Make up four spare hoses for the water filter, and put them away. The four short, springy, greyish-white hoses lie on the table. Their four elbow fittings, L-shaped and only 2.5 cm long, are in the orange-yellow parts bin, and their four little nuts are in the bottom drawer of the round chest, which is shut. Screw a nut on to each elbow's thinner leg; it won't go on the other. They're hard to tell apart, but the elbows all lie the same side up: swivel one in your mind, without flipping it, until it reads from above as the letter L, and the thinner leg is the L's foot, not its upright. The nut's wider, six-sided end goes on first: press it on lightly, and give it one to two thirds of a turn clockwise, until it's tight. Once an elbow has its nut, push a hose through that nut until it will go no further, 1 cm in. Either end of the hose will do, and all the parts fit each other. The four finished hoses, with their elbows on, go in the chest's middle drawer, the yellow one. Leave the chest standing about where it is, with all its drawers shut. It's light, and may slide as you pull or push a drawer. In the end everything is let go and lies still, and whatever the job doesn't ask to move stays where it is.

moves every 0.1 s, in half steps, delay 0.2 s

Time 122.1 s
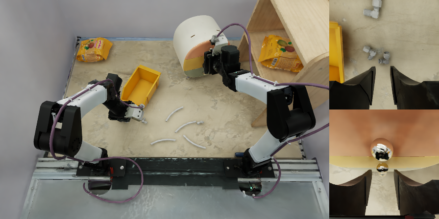C564 R547687406474544586596500529044 L449714347533594497477505403032

R496498517
R498496510503502501460
R498496505503500501460
R499494503503500501470
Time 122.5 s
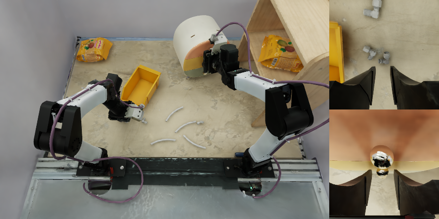C564 R546687408474544586596500529038 L449714347533594497477505403032

R502494504502502499480
R499494503502502499479
R499494503502502499479
R504494505
R504494505
R508494488
R511494469
R519496447
R527496424
R532496409
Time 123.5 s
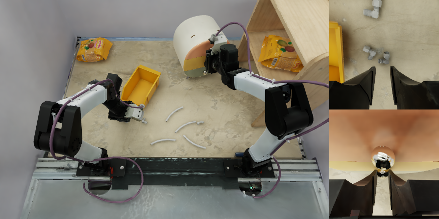C564 R547687407474544586596500529022 L449714347533594497477505403032

R532496409
R530494410
R528494411
R528494411
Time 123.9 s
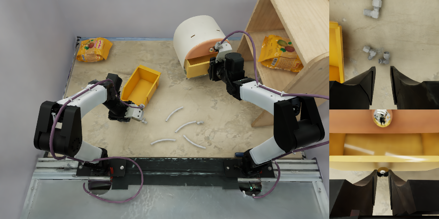C564 R550687396475544586596500528022 L449714347533594497477505403032

R528494411
R525494420
R522494428
R515494453
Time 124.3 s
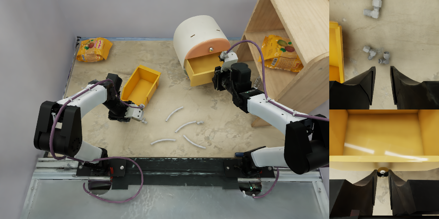C564 R554687382475545586596500528022 L449714347533594497477505403032

R508496473
R504496488
R502498490
R502498490
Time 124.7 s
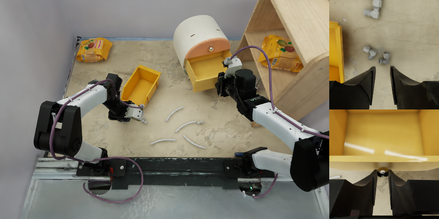C564 R556686377475545586596500528022 L449714347533594497477505403032

R502496490
R503498492
R501496497
R501494502
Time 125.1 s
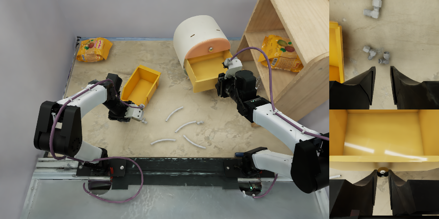C564 R556687376476545586596500527022 L449714347533594497477505403032

R499494503
R500494504
R499494503
R500494504
R500494504
R499494503
R499494503
R500494504
R500494500503500501515
R501494497503500501515
R503494492503500501515
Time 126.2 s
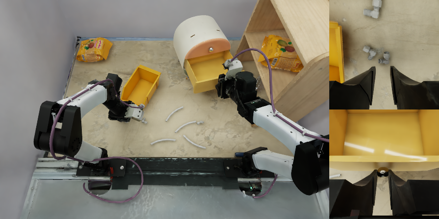C564 R556687376476545586596500527022 L449714347533594497477505403032

R503514481493496499500
R507536454483494496500
R511550428477494492500
R485566407469476476500
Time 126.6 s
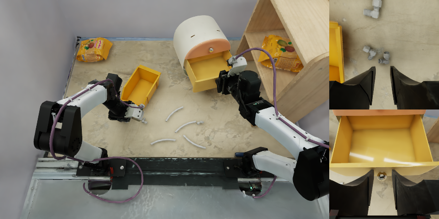C564 R556677378476532592597500526036 L449714347533594497477505403032

R458586398460462460500
R417616387448438437500
R400638379440424419500
R399630377446410410500
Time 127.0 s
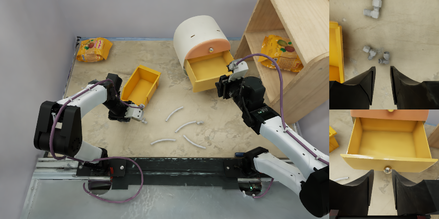C564 R550676368466534588592492538036 L449714347533594497477505403032

R407618380453404407500
R422614385458398409495
R429612386459392411495
R440608393461384416495
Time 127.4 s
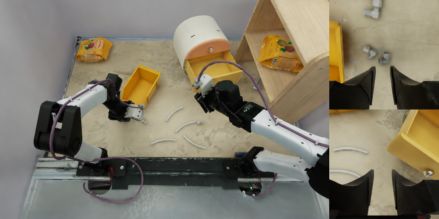C564 R530687355450559563559470575035 L449714347533594497477505403032

R451602397463380422500
R462598403462374429500
R471596404460370434500
R482594410458372441500
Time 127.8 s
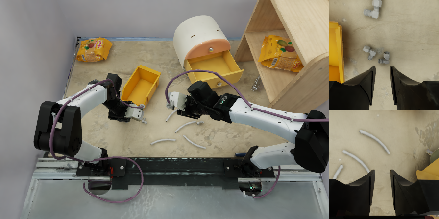C564 R516696347449579533503463593031 L449714347533594497477505403032

R495592409454378446500
R512592413452402453500
R525592414452424457500
R539572417455450464500
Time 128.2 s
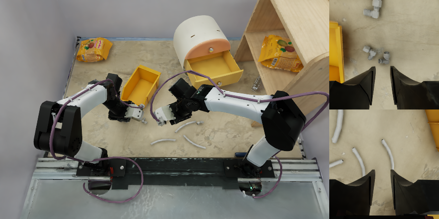C564 R507706345458591503448473581031 L449714347533594497477505403032

R543550422460470471500
R542528429462482477500
R540518434466490480500
R541520436466492480500
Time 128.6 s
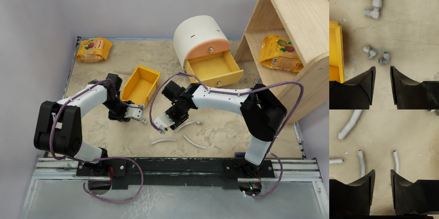C564 R507713343466594493432481571031 L449714347533594497477505403032

R542522435465494478500
R543522437466496480500
R542520444470498480500
R541512453475498482500
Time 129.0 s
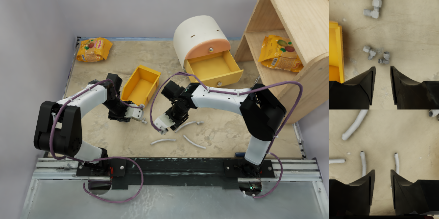C564 R506713342466594489430484570031 L449714347533594497477505403032

R539508462482500483500
R533506471488500486500
R527504480491500489500
R521502487494500490500
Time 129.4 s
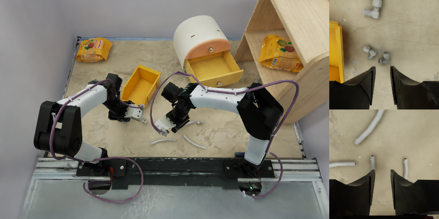C564 R509714337470593480429492570031 L449714347533594497477505403032

R514502492497502493500
R507502497
hold
R500500504
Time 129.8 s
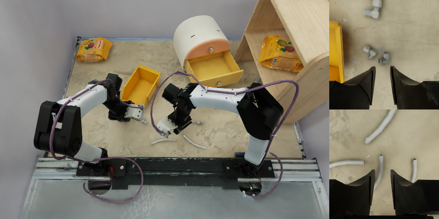C564 R511715335474594477429498570031 L449714347533594497477505403032

R500500504
R500500504
R500500504
R500500504
R500500504
R500500504
R500500504
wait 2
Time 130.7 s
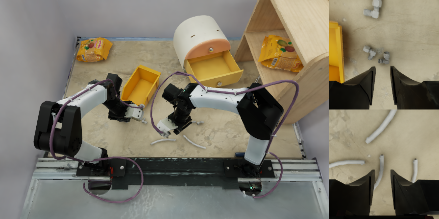C564 R511715335474594477429498571031 L449714347533594497477505403032

hold
R498508496496500500500 L501508497496498500500
R496516491491502499500 L504518494493498499500
R496522491490502498500 L504524494491498499500
R496524491491502499500 L504526498491498499500
R493516494492502501500 L504520498493498499500
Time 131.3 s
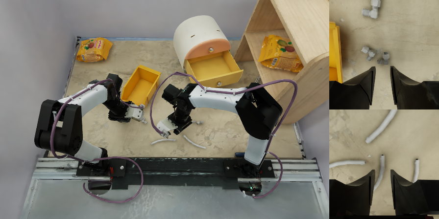C564 R512717334477594476430501571031 L449716346532595495478502403032

R491510495494500502500 L504516498
R491508495494500502500 L504510500
R491506495495500504500 L505508502
R491504495495500504500 L504506498
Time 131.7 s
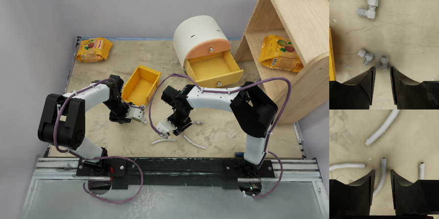C564 R512719334478594475430503571031 L449718346532595492478499402032

R493504494495500504500 L503506497
R493504494495500504500 L505504496
R493504494495500504500 L504504494
R493504494495500504500 L504504494
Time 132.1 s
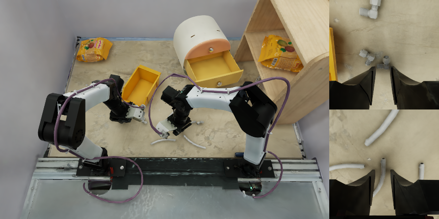C564 R512719334478594475430503572031 L449719347532595493478500402032

R493504494495500504500 L504504494
R495504493 L503504492
R498504494 L501504493
R500504496 L501504493
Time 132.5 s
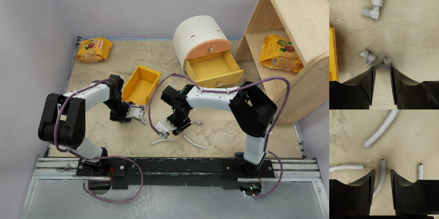C564 R511719334476594474430502572031 L449719347532594493479500402032

R503504497 L500504494
R503504497 L500504494
R504504498 L498502496
R504504498
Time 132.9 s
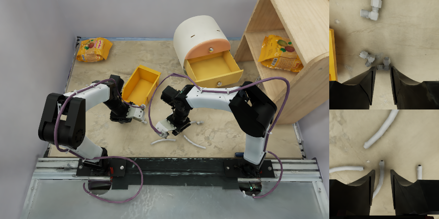C564 R511719334476593474430502572031 L449719346533594492479499402032

R504504498
R503504497
R503504497
R503504497
R504504498499500498470 L500500500498500501468
R504504498499500498470 L500500500498500501468
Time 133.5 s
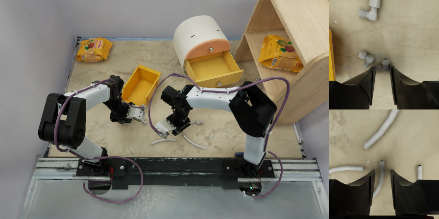C564 R511719334476593474430502572031 L449719346533594492479499402032

R507502495498500496482 L500500500498500501480
R512502493498500494494 L500500500498500501483
R512502493498500494494 L500500500498500501483
R512502493498500494494 L500500500498500501483
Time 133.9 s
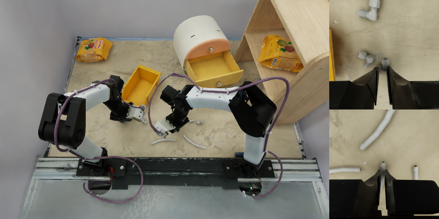C564 R509719335474593474430500572007 L449719346533594492479499402018

R512482493499500498494
R512460493503500501494
R512434497513500501494 L500476500508500499490
R512406502524500501494 L501454502514500498490
R501382519544500492494 L517428504523496488490
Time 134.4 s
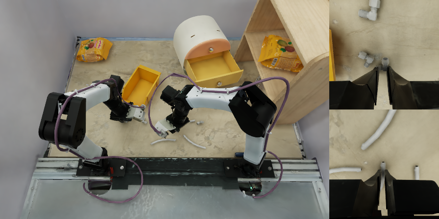C564 R511719333476593472430503572007 L449719346533594491479498402018

R497370534560502482494 L535408505528490480490
R495356552581504466494 L578404507524482460490
R501342566596508456494 L614406505513474443490
R515330574613510453494 L645408505500474426490
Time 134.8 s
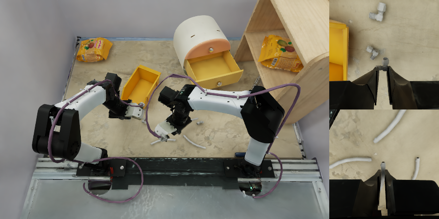C564 R511707333486598488427498569007 L452709347539592504483512402018

R526324578622512454494 L661402512495474415490
R534330581627512461494 L669392521489482411490
R533326584630510468494 L675380525486490408490
R519338579620506481494 L677374524480502409490
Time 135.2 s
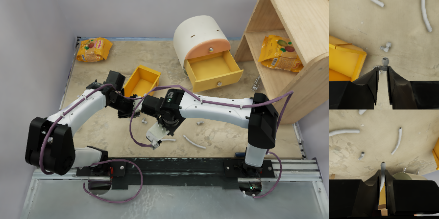C564 R510688337509594533424485563007 L471700346565576506499509400018

R507348570611502491494 L676370527477512412490
R488390555587500501494 L653378525479518424490
R477430540565500506494 L629384520486520434490
R478452526547500509494 L586404514495514452490
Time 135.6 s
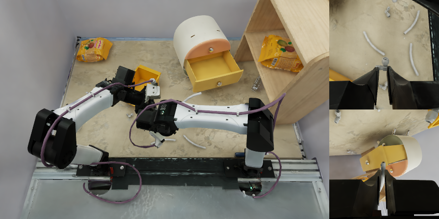C564 R513674345519570569420470552007 L494690347587549496500492400018

R482460520535500511494 L553422508505510465490
R487454516529500514494 L531438507510506476490
R491450515528500515494 L522448506513506484490
R493452514525500513494 L518456506514506486490
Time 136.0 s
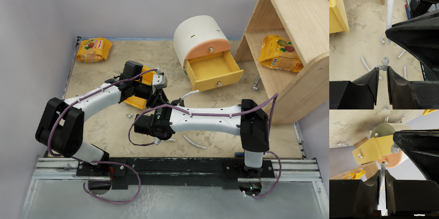C564 R511674347520562576419468548007 L503683349593534490495485401018

R492452512525500513494 L518460506514506488490
R494456511522500512494 L516462507515504489490
R498460510517500510494 L510470504512502493490
R501466508514500507494 L503480503508500494490
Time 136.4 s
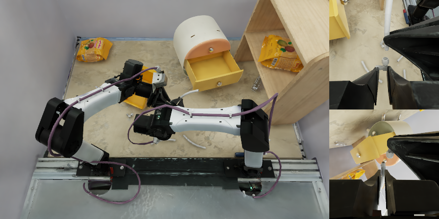C564 R510673347518559579419463546007 L504680349595531489493487401018

R504472505509500505494 L499488503
R503482503 L498494501
R503494501
L497506499
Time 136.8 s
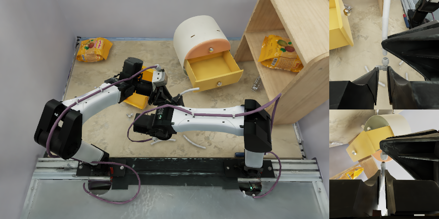C564 R510668348516554582421457544007 L505677349595528490492492401018

R500504500 L497506499
R500504500 L497506499
R500504500 L497508499
R500504500 L497506499
R500504500 L497506499
R500504500 L499506498
R500504500 L499506498
R500504500 L499506498
R500504500 L497506499
R497508499 L497506499
R493512499 L497506499
R493514499 L497506499
R493514499 L499506498
R493514499 L499506498
R491516499 L499506498
R490520498 L497504499
R488522498
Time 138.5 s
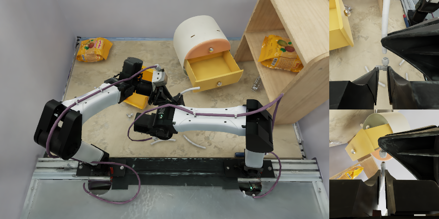C564 R510668348516554583421457544007 L505677349595528490492491401018

R486526497
R486528497
R486526497
R488522498
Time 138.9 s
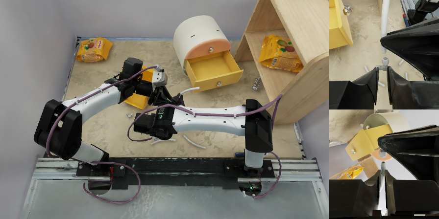C564 R510669348517554582421458544007 L505678349595528490492491401019

R490518498
R490518498
R492518497
R492518497
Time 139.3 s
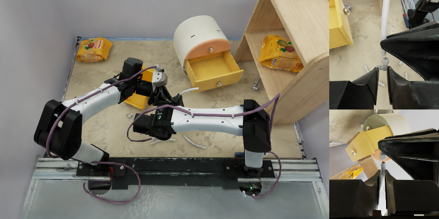C564 R509670349517554582421458544007 L505678349595529490492491401019

R492516497
R494512496
R497508497
hold
hold
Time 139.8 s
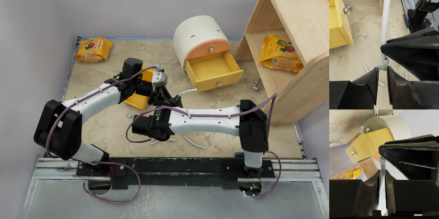C564 R508671348517554582420458544007 L505678349595529490492490401019

hold
R506492498
R509484496
R509484496
R507484495
R507484495
R507484497
R507484497
R508484499
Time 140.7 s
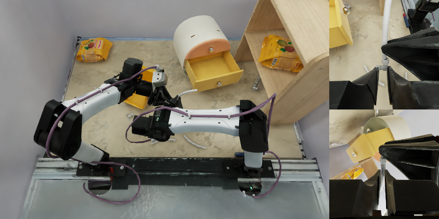C564 R508671348517554582420458544007 L505678349595529490492490401019

R504488500
R502492499
R498496501
R496500500
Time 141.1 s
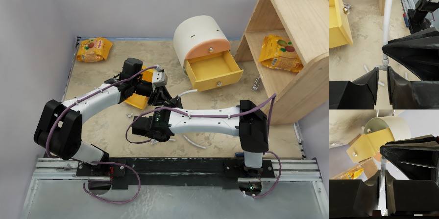C564 R508672348517555582420458544007 L505678349595529490492490401019

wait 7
R492512501
R485522500
R485522500
R486520502
R489516500
R491514499
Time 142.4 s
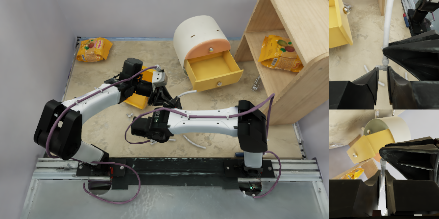C564 R508672348517554582420458544007 L505678349595529490492490401019

R491514499
R492514501
R492514501
R493514499
R495510498
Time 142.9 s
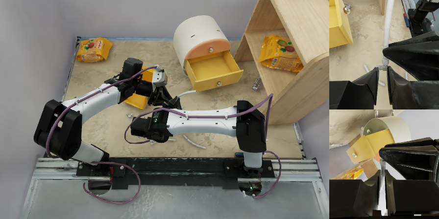C564 R507673348517554583420458544007 L505678349595529490493490401019

R497506499
R497504499
R499504498
R499504498
R499504498
R499504498
R499504498
R497504499
R499504498
hold
R500498500 L502498499500502500516
R502496499 L502498499500502500516
R504492500 L502498499500502500515
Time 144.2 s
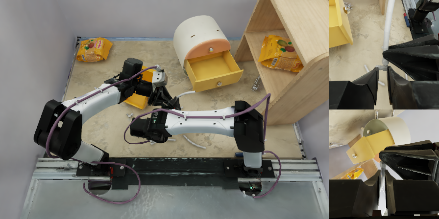C564 R507674348517553583420458543007 L505678349595529490493490401019

R510480504
R516468508506502498494
R523460508506502498494
R540442512502502499494 L487514499496494506500
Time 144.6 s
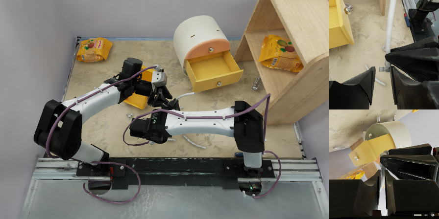C564 R506675347516557581421459545007 L505678350595529490493491401033

R558422515496504502494 L472530501496488510500
R591420527475512508494 L440546505491468530500
R621422541457518511494 L411566509488448548500
R644434566436520524494 L365598513480426573505
